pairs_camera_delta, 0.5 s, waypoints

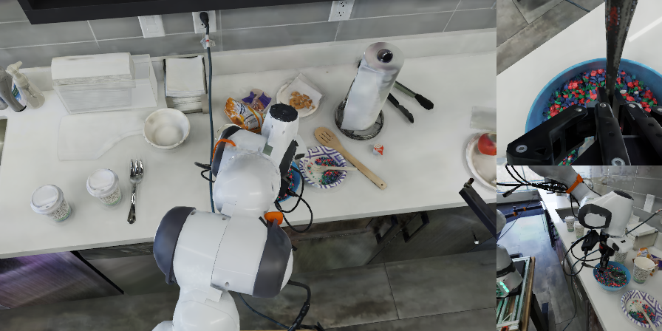R 54 67 1302, -8 57 82, -89 -41 20, 9. Camera 1268, 1 -46 -89

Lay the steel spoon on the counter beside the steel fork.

position x=-147 y=+2 z=-70 rotation rx=+6.2 ry=-2.4 rz=-10.5 grip=-9
